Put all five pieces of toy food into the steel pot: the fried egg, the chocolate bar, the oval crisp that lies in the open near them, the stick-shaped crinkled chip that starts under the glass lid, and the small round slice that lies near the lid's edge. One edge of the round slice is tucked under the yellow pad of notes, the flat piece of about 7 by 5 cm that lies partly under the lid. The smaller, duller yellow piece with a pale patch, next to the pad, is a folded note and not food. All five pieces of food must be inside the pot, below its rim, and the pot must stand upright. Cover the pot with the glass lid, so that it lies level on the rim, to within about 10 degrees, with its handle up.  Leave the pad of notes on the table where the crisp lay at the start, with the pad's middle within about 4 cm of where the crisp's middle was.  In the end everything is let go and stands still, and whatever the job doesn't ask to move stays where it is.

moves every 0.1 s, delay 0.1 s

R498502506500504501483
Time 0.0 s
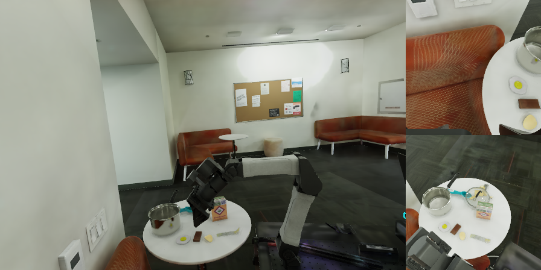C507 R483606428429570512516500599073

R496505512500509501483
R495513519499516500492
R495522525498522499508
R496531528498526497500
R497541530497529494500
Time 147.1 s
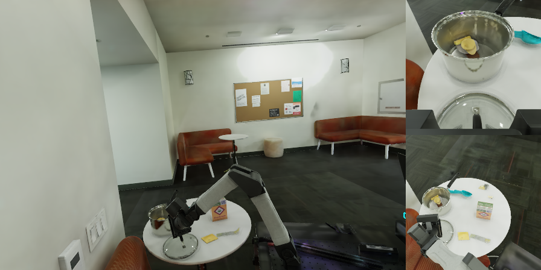C507 R456646466459556572587500550034

hold
hold
R499497501
R498497500
R498496501
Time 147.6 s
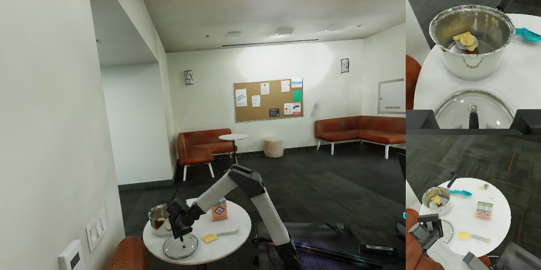C507 R457647467460558570586498551034

R498496501
R498496501
R498497500
R499498500
R499498500
R499498500
R499498500501501501467
R499498500501501501467
R499499500501501501480
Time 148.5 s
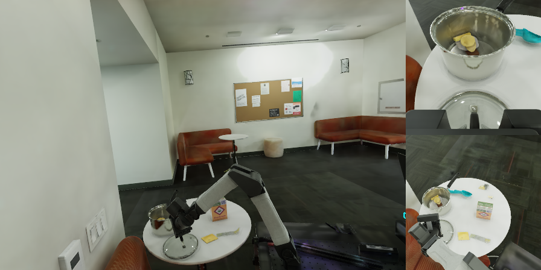C507 R456646467459558570586498551016

R499499500501501501490
R499499500501501501490
R500499501501501501490
R500499502
R500499502
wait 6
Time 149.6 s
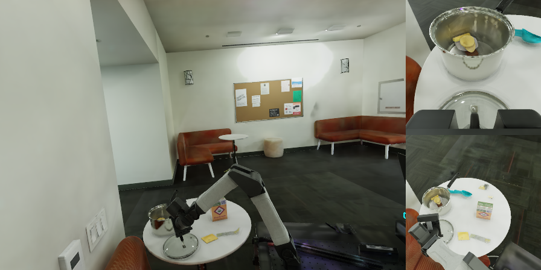C507 R456646467460558571586498551011

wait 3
R498483500501500504490
R497467500502500508490
R496458500502500510490
R496449501503500512490
R496429496503499514490
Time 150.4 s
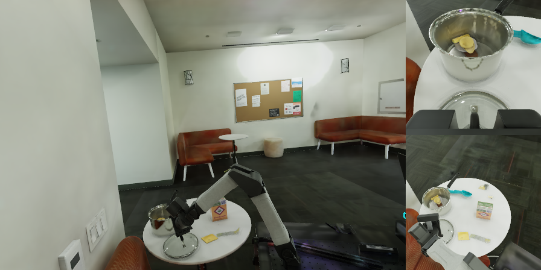C507 R456645467460557571586499550011

R495413490503497514490
R497425491502498511490
R508427481502495508490
R523433471501493505490
R520439487501490500490
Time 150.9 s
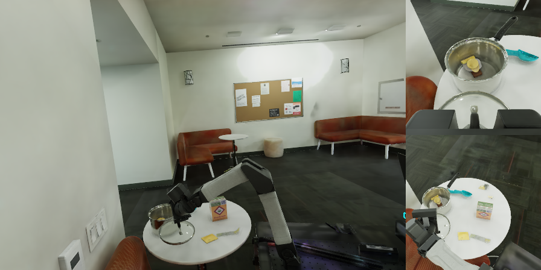C507 R456626465453550572585506552011

R510444507502487498490
R492463524501486496490
R483476534500487494490
R478488529500487494490
R475496524499485494490
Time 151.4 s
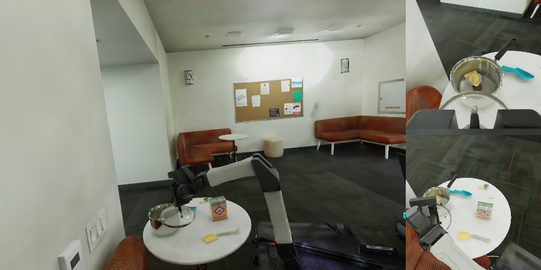C507 R456610472447549569581504559011

R475497522499484494490
R476491521499484497490
R475487526500485499490
R476485528501485500490
R477486524501486501490
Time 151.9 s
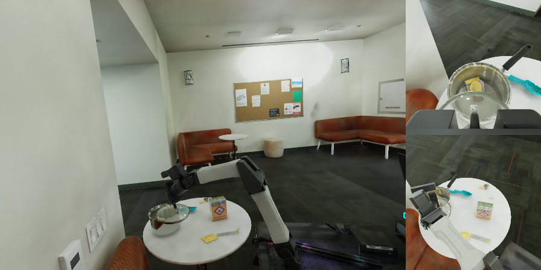C507 R447614484443554563574500567011

R476489524501485501490
R476491524500485500490
R475489524500485501490
R478488523501485501490
R487487511500488500490
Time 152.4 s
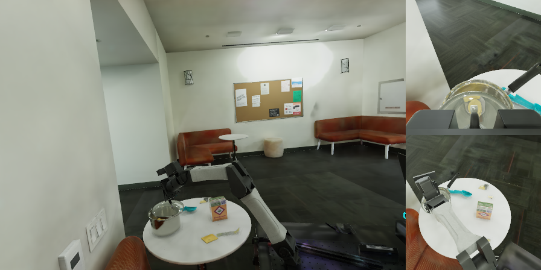C507 R438615498438553557567499574011

R488488507500489500490
R488488505500489501490
R487488504500490501490
R490492504499491501490
R494494503499492500490
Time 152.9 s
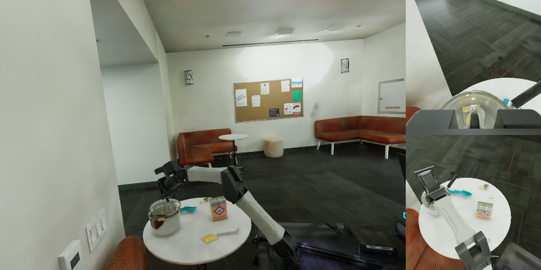C507 R433616504434553553562498578011

R496494502499493500490
R496493500499493501490
R496492499500493501490
R496492498500494501490
R495491499500494502490
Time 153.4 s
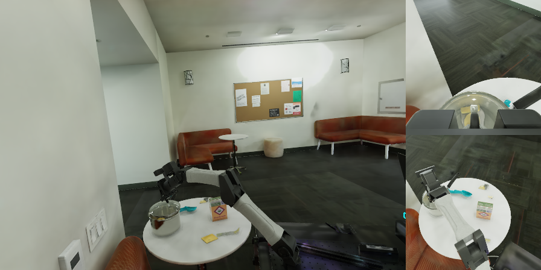C507 R432619506434556551560498580011

R495490499500494502490
R496488498500495502490
R497486497500495503490
R498484497500495503490
R498484497500495503490
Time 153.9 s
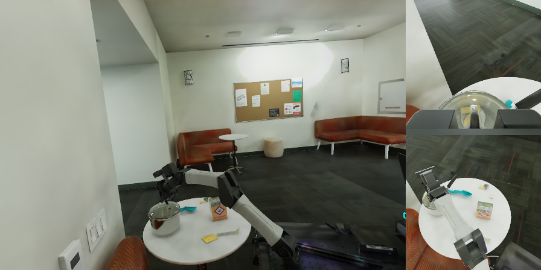C507 R431621507434556550560498580011

R498484497500495503490
R499484497500495503490
R499485498501496503490
R499488498501497502490
R499489498
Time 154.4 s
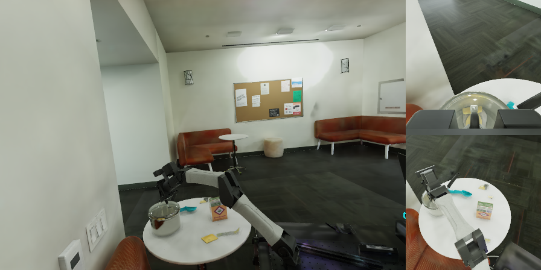C507 R431620506432556548557499582011

R500489498
R500490499
R500492499
R501492500
R501492500
R501493500
R500493499
R501493500
R501493500
R501493500
R500494500
R501494500
R501494500
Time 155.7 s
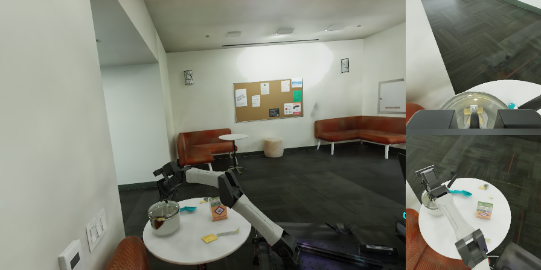C507 R431619506431555547556499583011

R501495500
R500497500
hold
R500504500
R500505500
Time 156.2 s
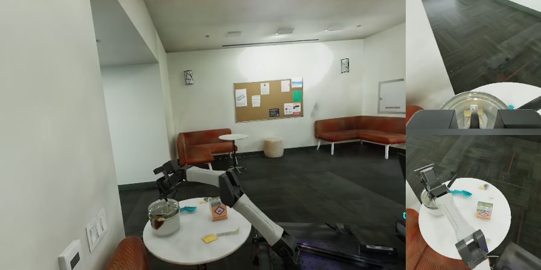C507 R431616506430554547556499583011

R500505500
R500504500
R500504500
R500504500
R500504500
R499508500499500499490
R499512500498500498490
R499517500498500497490
R498521501498500497490
R498523501497500497490
R498526501497500496490
R498526501497500496490
R498528502497500496490
R497531502497500496490
R497533502497500495490
R497535502497501495490
R497535502496501495490
R497536502496500495490
R497536502496500495490
R497536501496500495490
R497536502496500495490
R497536502496500495490
R497536502496500495490
R497536502496500495490
R498533502497501495490
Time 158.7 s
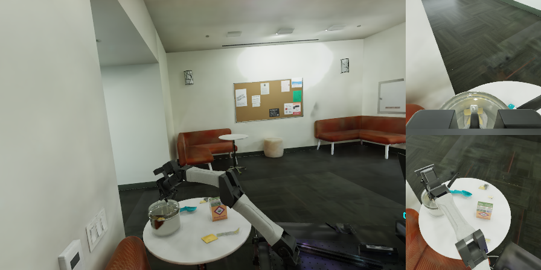C507 R431620506431556546556499583011

R499523501498501497490
R500509500
R500502499
R500502498
R500502498
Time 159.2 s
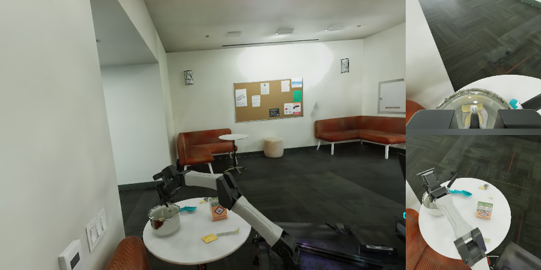C507 R430625507433558546556499583011

R500502499
hold
hold
hold
hold
R501501499
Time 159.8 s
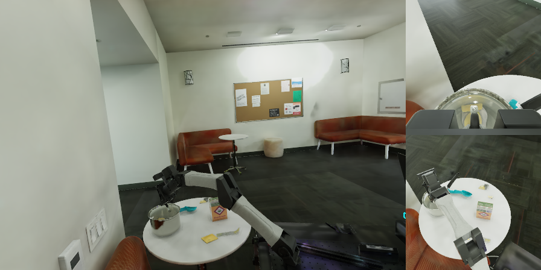C507 R430626507433558546556499583011

R502501499
R502501499499500499530
R501501499499500499530
R501501499499500499527
R501501499499500499506
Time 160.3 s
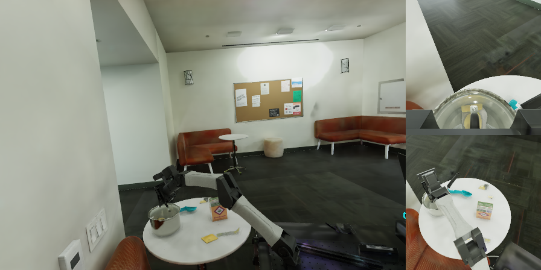C507 R430626507433558547556499583038

R502501499
R501501499
R501501499
R501501499
R501503499
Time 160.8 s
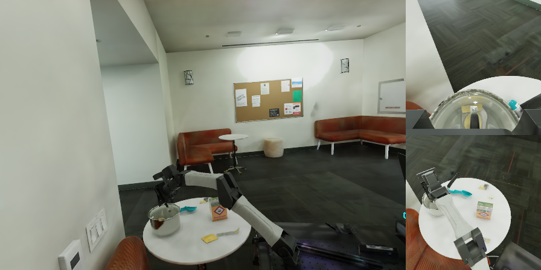C507 R430624507433557547556499583040

R501507498
R501507498
R501506499
R501505500
R502483499501500502500
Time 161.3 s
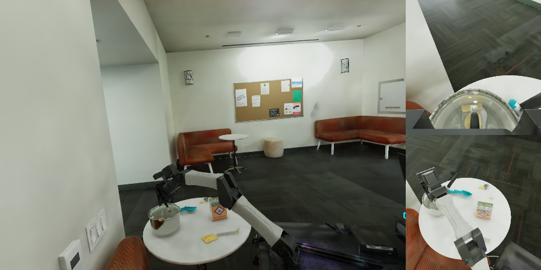C507 R431624507433558546556499583040

R503462498504500506500
R504449497505499508500
R505436496507499510500
R508431494507499511500
R510432492507499511500
R514447489506499509500
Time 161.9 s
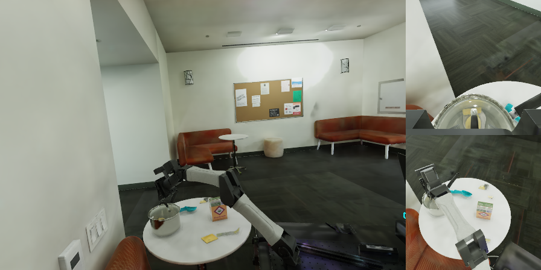C507 R432612506430553548557499582040

R514461488505499508500
R517472486504499507500
R519474485505499507500
R524469482504499506500
R527460479504499505500
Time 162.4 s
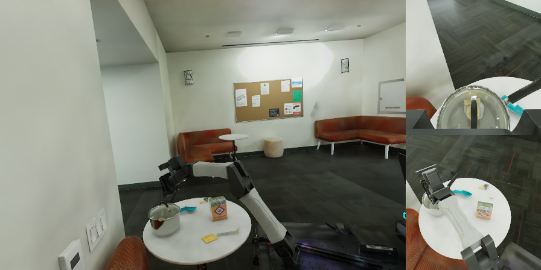C507 R441611500431555548557499582040

R530453479503499505500
R523459483503499505500
R525480482500499501500
R525502481498499496500
R525518481495499493500
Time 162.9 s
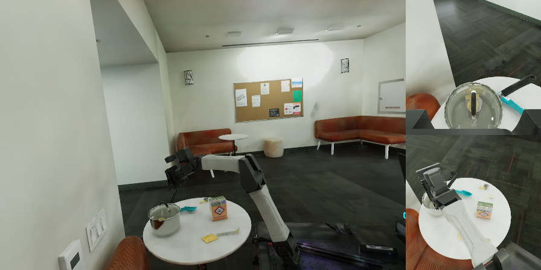C507 R450600494430551549557499582040

R521516484496499494500
R515511489497499496500
R510504492
R507499494500499500500
R505499494
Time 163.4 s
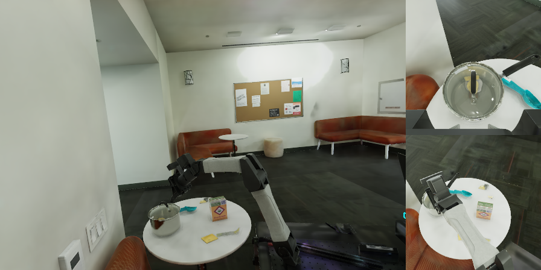C507 R455609490435561545557499582040

R503497495501499501500
R503499496
R503498498501500501500
R503500498
R502497499
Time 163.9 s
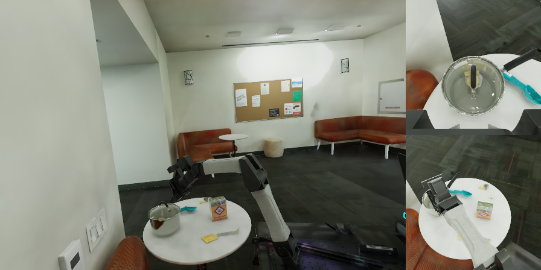C507 R456612490436563544556499583040

R502496499
R501494500502500503500
R500493500502500503500
R500492500502500503500
R500492500502500503500
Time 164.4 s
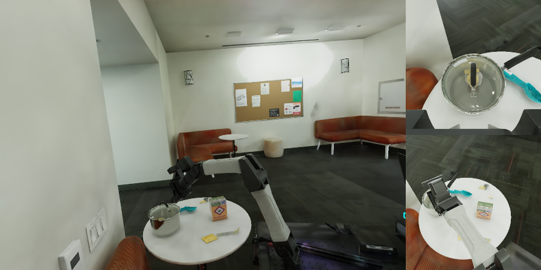C507 R456614489437564544556499583040

R500491500502500503500
R500490500502500503500
R499488500502500503500
R499490501502500503500
R499495501
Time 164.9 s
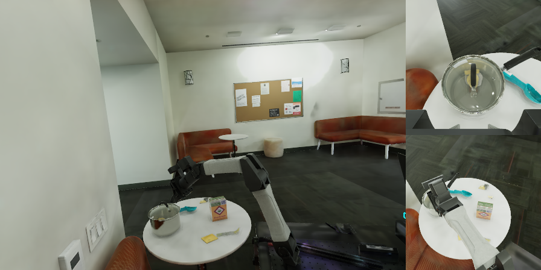C507 R457612489436562545557499582040

hold
R500504499
R501505499
R501505499
R501505500
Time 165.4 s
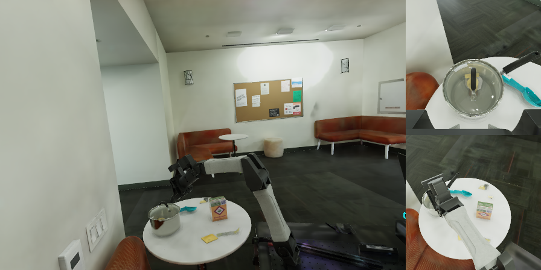C507 R456611489435561545557499582040

R500504500
R500503500
R500502500
R500502500
R500502500
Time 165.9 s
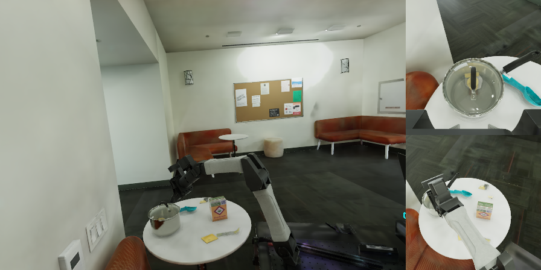C507 R456611489435561545557499582040

R500502500
hold
R500502500
hold
R500502500
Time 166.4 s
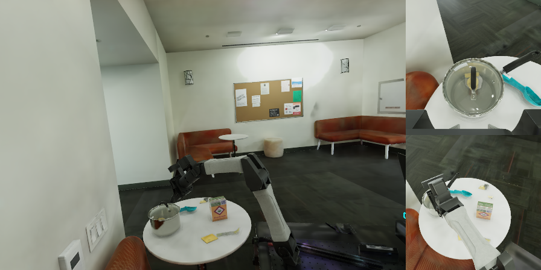C507 R456611489435561545557499582040

hold
hold
hold
hold
hold
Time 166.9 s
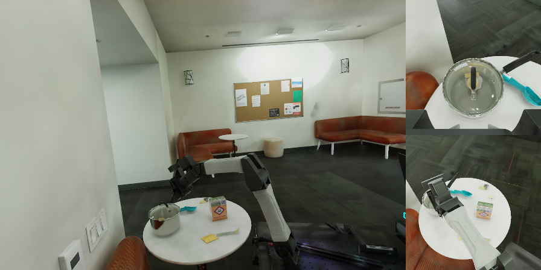C507 R456611489435561545557499582040

done
